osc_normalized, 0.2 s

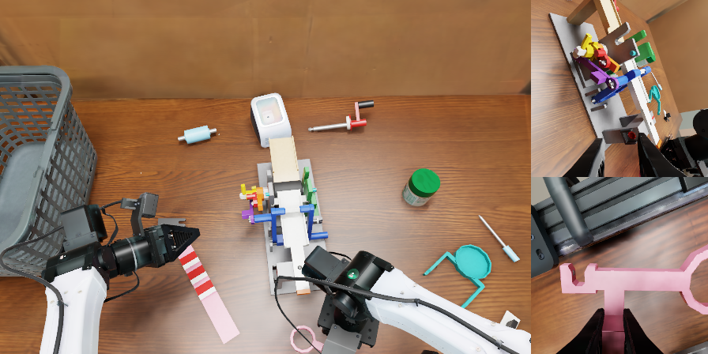R 89 -107 80, -26 2 -96, 40 91 -9, 14. L 265 184 196, 44 -80 -40, -25 -54 80, 24. Camera 20 36 866, 48 0 -88, -2 -100 -1

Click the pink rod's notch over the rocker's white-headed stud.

[-0.021, -0.062, 0.089, -0.036, 0.113, -0.200, 1.00, 0.000, 0.000, 0.000, 0.000, 0.000, 0.000, 0.51]
